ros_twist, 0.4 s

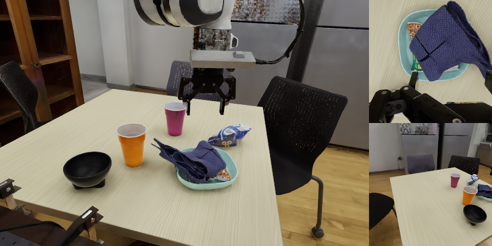R 548 -222 194, 0 0 -100, -43 90 0, 88. Camera -3 -340 435, 86 27 -43, 32 -95 4

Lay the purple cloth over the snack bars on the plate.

finished: true
